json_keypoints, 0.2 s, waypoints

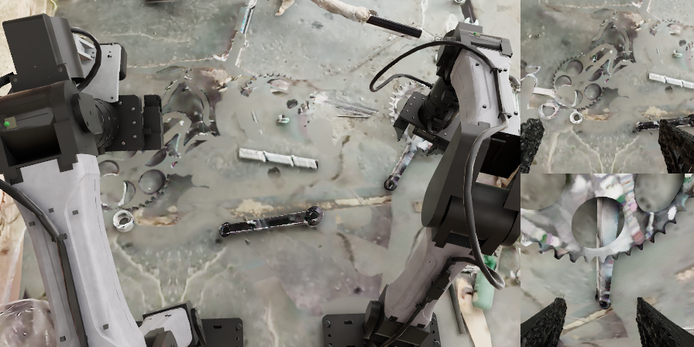R 337 -266 78, -9 7 -99, -56 -83 0, 59. L 277 218 311, 46 0 -89, 0 -100 0, 94. Camera -12 27 865, 35 0 -94, -3 -100 -2
{"right": {"points": [347.5, -273.7, 197.2, 358.4, -233.0, 78.1, 314.7, -298.3, 77.8]}, "left": {"points": [222.0, 218.6, 417.3, 276.6, 161.1, 310.8, 276.8, 275.1, 310.3]}}

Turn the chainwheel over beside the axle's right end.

{"right": {"points": [345.6, -273.1, 196.8, 353.9, -232.3, 77.7, 310.6, -297.3, 78.0]}}
